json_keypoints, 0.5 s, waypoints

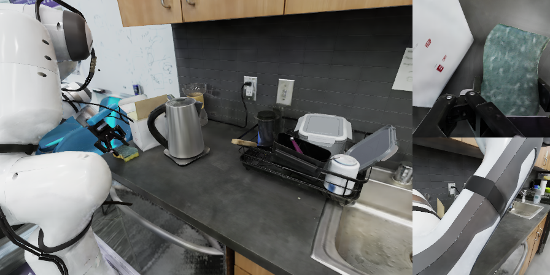R 396 386 24, 24 -56 -79, -97 -19 -16, 66. Camera -56 -413 500, 71 52 -47, 56 -82 -6
{"arm": {"points": [367.7, 453.0, 118.9, 437.9, 394.1, 30.4, 355.0, 377.8, 16.8]}}

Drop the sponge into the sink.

{"arm": {"points": [365.5, 448.9, 119.7, 413.4, 386.9, 26.7, 375.1, 379.6, 20.2]}}
